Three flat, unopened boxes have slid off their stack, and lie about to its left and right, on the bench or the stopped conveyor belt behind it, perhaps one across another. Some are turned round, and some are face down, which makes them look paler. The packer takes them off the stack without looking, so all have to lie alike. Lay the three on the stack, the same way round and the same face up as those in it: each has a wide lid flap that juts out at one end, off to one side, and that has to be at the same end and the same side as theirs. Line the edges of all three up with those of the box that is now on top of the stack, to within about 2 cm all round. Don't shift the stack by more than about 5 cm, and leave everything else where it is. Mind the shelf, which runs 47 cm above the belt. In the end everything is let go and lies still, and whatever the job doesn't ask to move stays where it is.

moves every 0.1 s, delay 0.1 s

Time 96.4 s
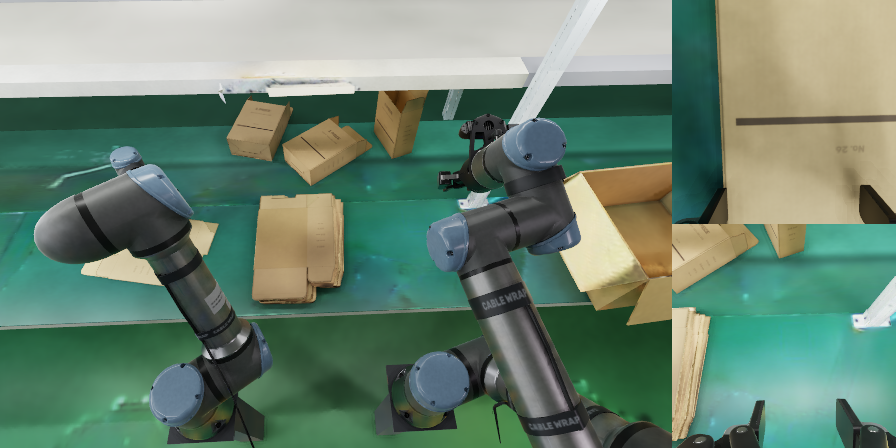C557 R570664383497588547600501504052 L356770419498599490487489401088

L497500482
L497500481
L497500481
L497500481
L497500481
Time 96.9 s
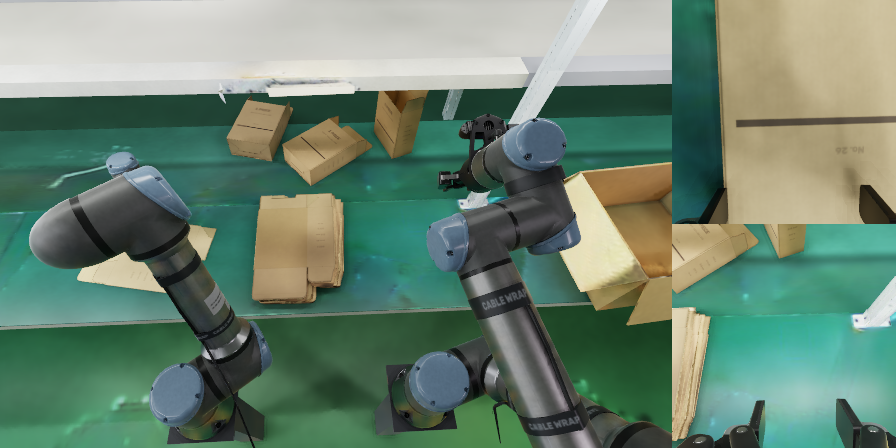C557 R570664383497588547600501504052 L355770413498599490487490401088

L497500481
L497500482
L497501482
L497501482
L496501481
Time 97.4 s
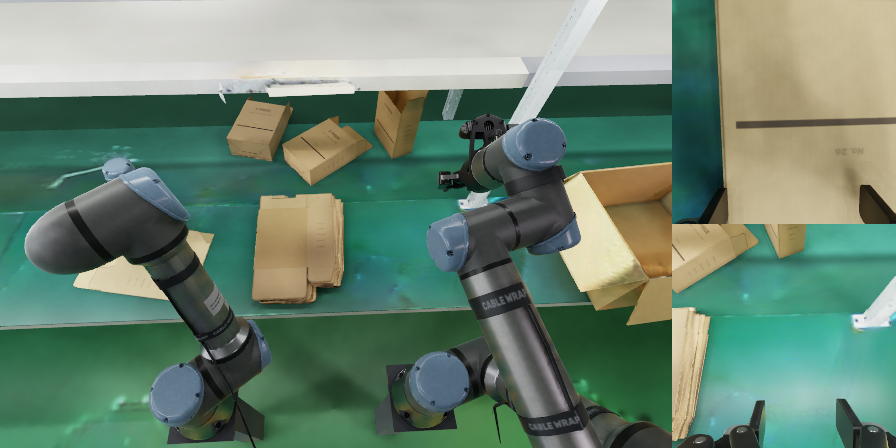C557 R570664383497588547600501504052 L354770407498599490487490401088

L496500481
L496500481
L497500481
L497500481
L497500481
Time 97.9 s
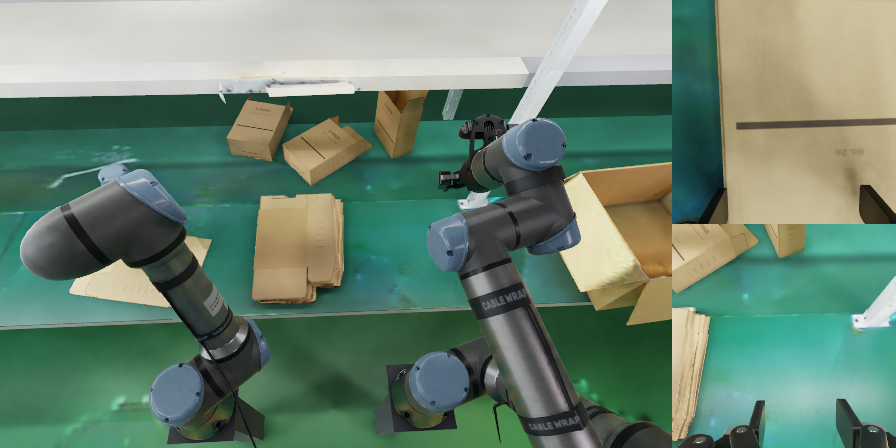C557 R570664383497588547600501504052 L354770403498599490487490401088

L497500481
L497500482
L497501482
L497501482
L497501481
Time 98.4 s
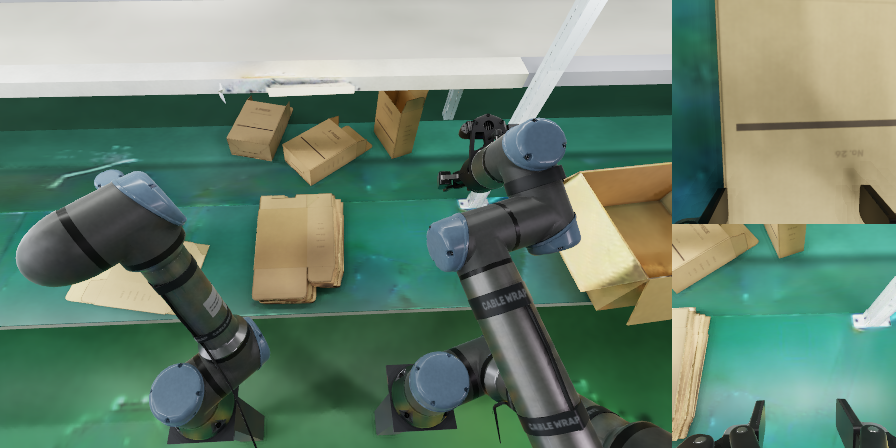C557 R570664383497588547600501504052 L353770397498599490487490401088

L497500481
L497500481
L497500481
L497500481
L497500481
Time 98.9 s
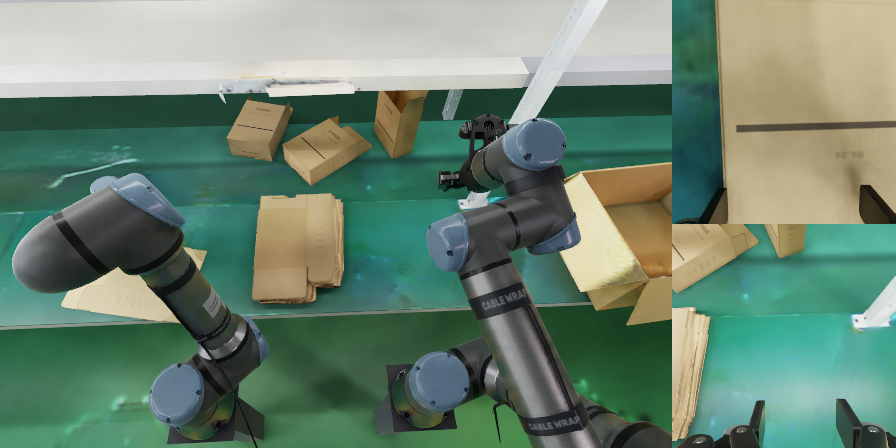C557 R570664383497588547600501504052 L352770392498599490487490401088

L497500482
L497501482
L497501482
L497501481
L497500481
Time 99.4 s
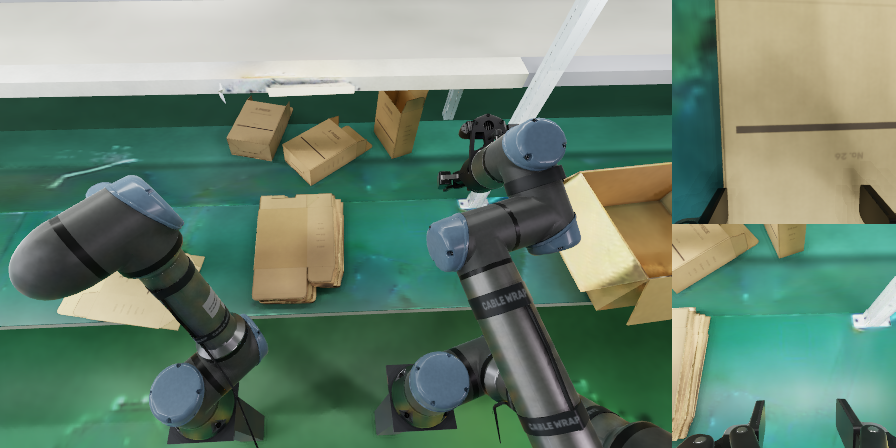C557 R570664383497588547600501504052 L352770386498599490487490401088

L497500481
L497500482
L497500482
L497501484
L497501485
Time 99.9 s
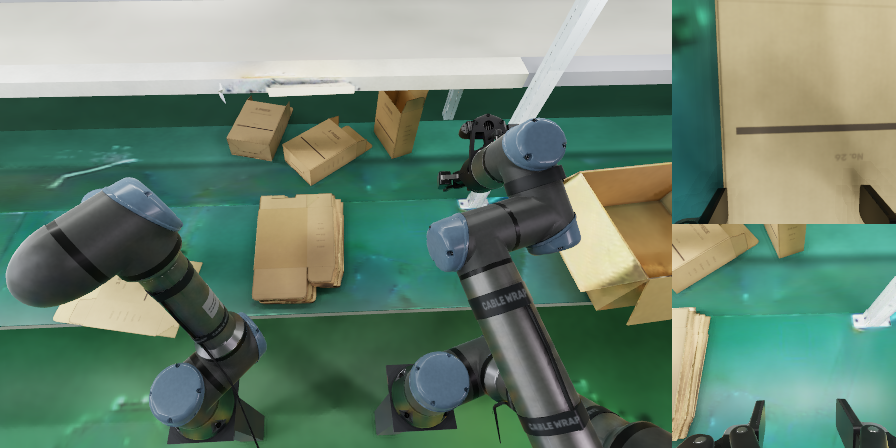C557 R570664383497588547600501504052 L351770381498599490487490401088

L498501489
L498501491
L499499496
L500498500
L501492504
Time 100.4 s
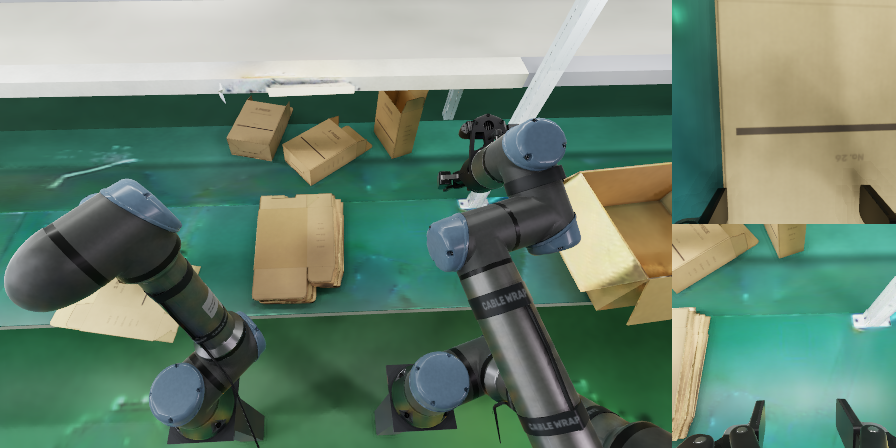C557 R570664383497588547600501504052 L350770378498599490487490401088

L501487506
L501477507
L501470507
L501469505
L501470503
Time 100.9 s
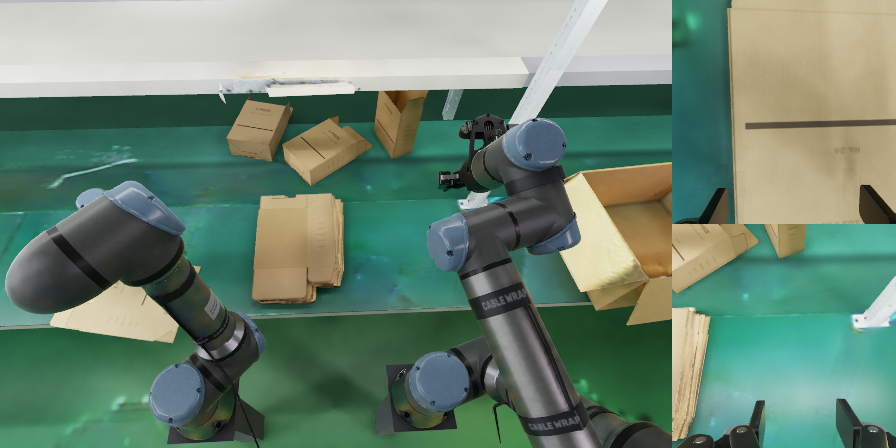C557 R570664383497588547600501504052 L350765379498599490487489401088

L501478502
L501485501
L500492501
L500496501
L500498501
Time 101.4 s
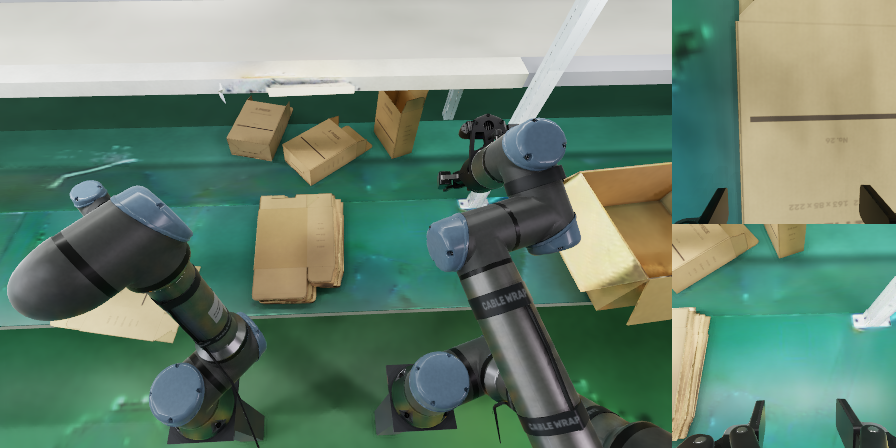C557 R570664383497588547600501504052 L351759380498599490487489401088

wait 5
L500500498500499499500
L500500496501497498500
L499499486503486492494
L498499476506475487494
L499497463508460478487
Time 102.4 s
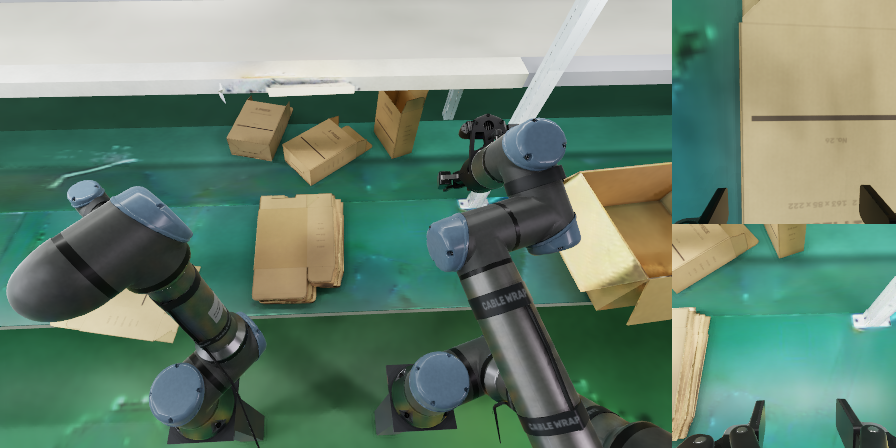C557 R570664383497588547600501504052 L350759379501600491490491401088

L500495453510448472487
L502492447509440466484
L504490444508436461485
L504489442505436457483
L504488441504437454484
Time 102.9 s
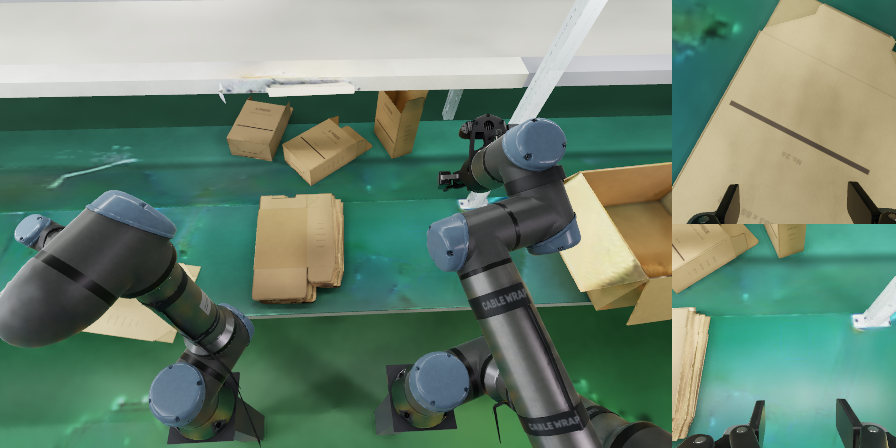C557 R570664383497588547600501504052 L351757364534593511545495411069

L502488440502439452483
L500488440501441450485
L497490439499442448483
L493491438499444447485
L489495438498446446485
